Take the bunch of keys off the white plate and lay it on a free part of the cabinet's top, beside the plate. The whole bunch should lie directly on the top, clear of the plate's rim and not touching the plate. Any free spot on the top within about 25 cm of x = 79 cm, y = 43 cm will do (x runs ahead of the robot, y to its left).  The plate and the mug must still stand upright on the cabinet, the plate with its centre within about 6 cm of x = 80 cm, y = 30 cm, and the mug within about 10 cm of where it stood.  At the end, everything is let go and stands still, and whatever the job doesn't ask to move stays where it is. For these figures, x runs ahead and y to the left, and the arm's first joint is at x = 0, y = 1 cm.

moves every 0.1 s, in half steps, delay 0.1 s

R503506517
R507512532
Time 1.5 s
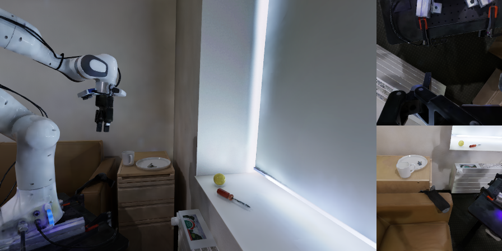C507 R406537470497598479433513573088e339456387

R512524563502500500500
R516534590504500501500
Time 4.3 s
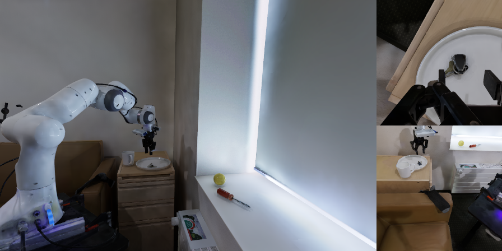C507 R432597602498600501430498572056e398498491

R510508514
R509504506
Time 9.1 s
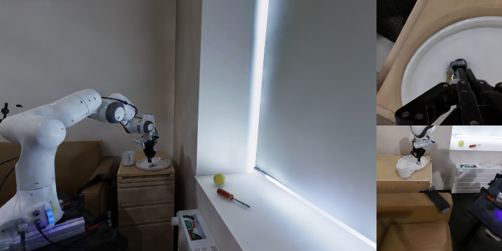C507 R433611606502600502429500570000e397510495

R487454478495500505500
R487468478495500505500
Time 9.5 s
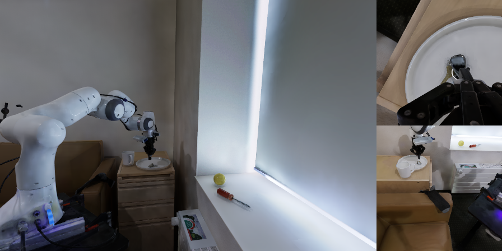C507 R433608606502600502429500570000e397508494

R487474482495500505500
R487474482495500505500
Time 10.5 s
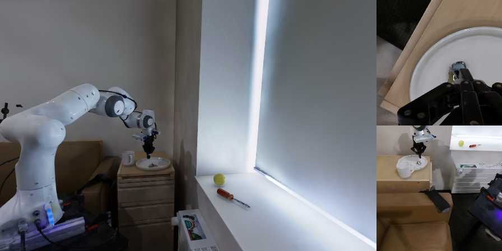C507 R431605602500600498429501570000e397503493

R503502509
R503502509
R503500509
R503500509
R503500509
R503502509
R501502506
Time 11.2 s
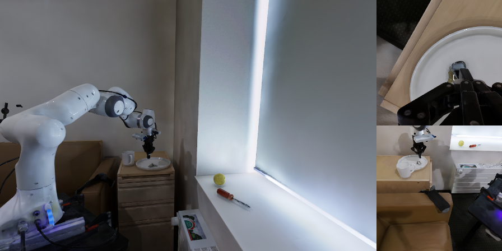C507 R432604603500600499429501570000e397503493

R501504506
R499506504
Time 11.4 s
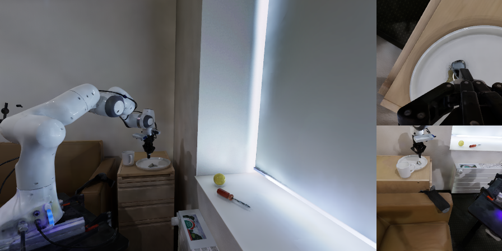C507 R432604603500600499429500570000e397504493

R499506504
R500504502
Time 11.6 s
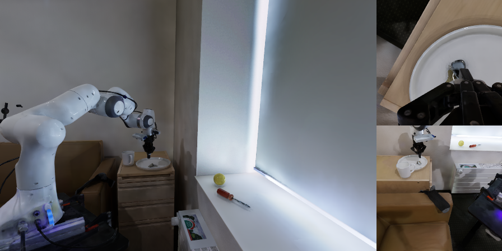C507 R432605603500600499429500570000e397504493

hold
hold
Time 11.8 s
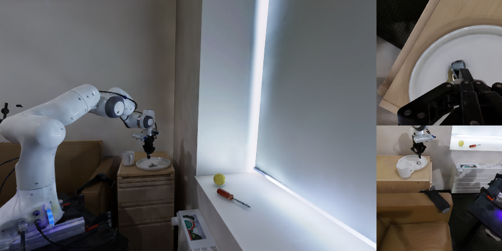C507 R432605603500600499429500570000e397504493

hold
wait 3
R500500500500500498540
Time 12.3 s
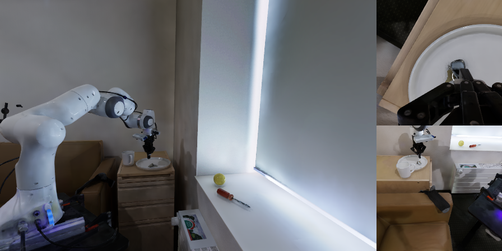C507 R432605603500600499429500570000e397504493

R500500500500500498540
R500500498500500500540
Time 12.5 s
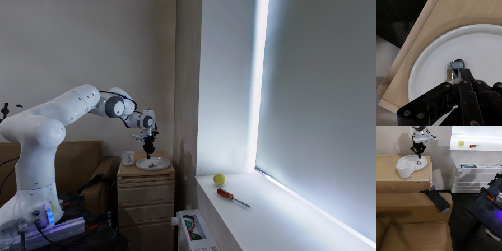C507 R432605604500600500429500570011e397504493

R501500496500500500540
R503500496500500500536
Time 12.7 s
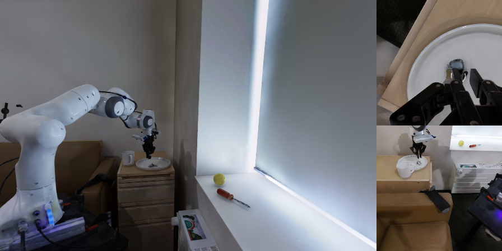C507 R431605604500600500429500570029e397504494

R503500496500500500527
R503500496500500500518
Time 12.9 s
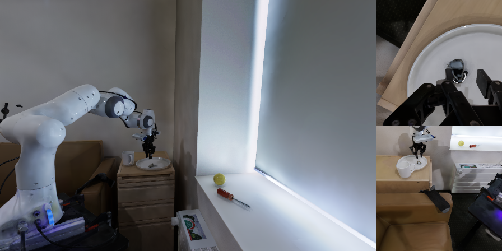C507 R431605604500600500429500570047e397504494

R501500496500500500509
R501500496
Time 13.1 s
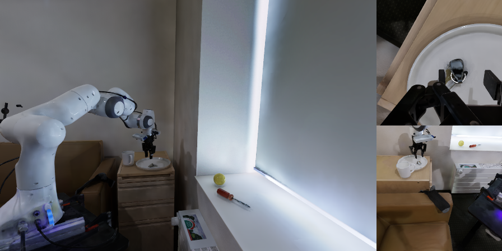C507 R432605604500600500429500570056e397504494

R501500494
R501500494
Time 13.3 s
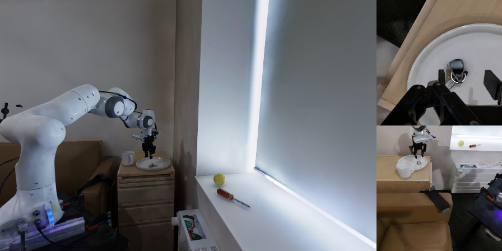C507 R432605604500600500429500570056e397504493

R501498496
R501496496
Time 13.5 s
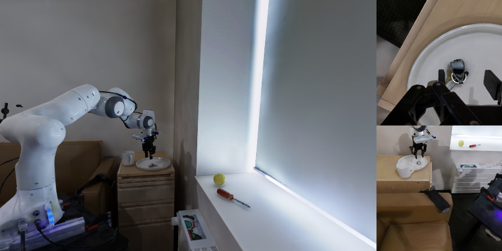C507 R432606603500600500429500570056e397504493

R498494498
R498494498
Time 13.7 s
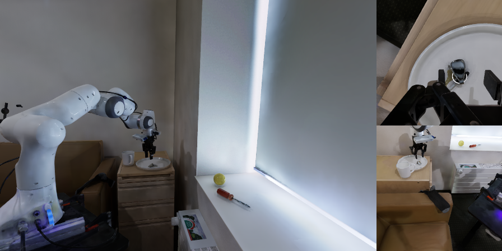C507 R432605603500600500429500570056e398504493

R498494498
R498496498
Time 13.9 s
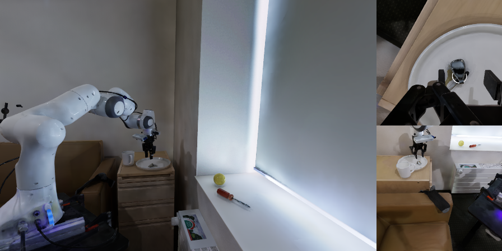C507 R432605603500600500429500570056e397504493

hold
hold
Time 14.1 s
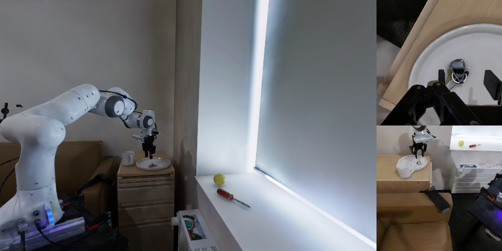C507 R432605603500600500429500570056e397504493

hold
hold
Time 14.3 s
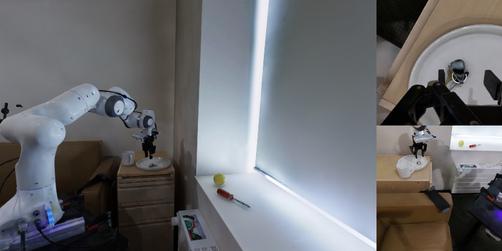C507 R432605603500600500429500570056e397503493

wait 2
R502506502500498500500
R503512505500494500500
R503514505500492500500
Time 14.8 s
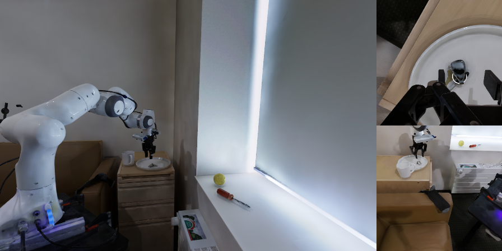C507 R432605603500600500428500569056e397503493

R505520507500490500500
R507526509500488500500
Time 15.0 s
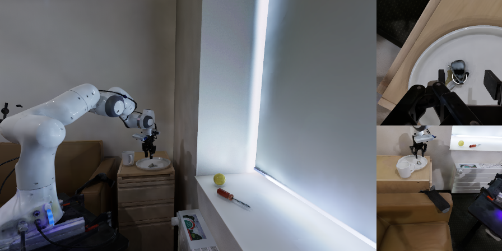C507 R432605603500600500426500568056e398504493

R507526509500490500500
R508528513500490500500
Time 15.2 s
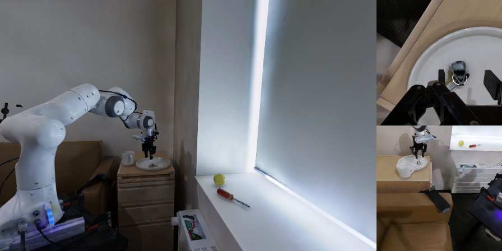C507 R432606602500600499424500565056e398504493

R510528516500490498500
R509526518502490498500
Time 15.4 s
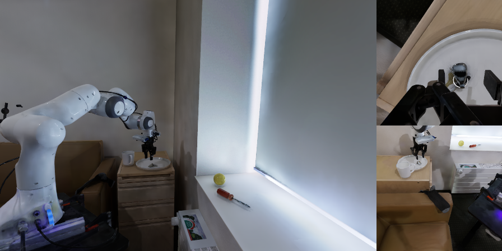C507 R432607602499600499423500564056e398505493

R509528520502488498500
R511528520502488498500
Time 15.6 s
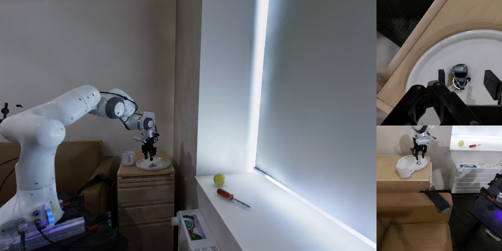C507 R432609602499600499421500561056e398506494

R511526522502490498500
R513528522502490498500
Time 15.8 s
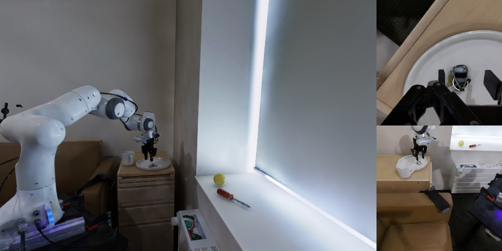C507 R432610602499600499419500559056e398507494

R511528520502488498500
R511526520502488498500
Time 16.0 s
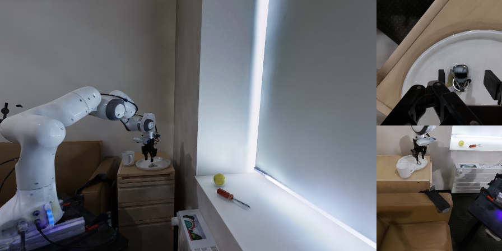C507 R433611603499600499418500557056e398508494

R509528520502492498500
R509528520
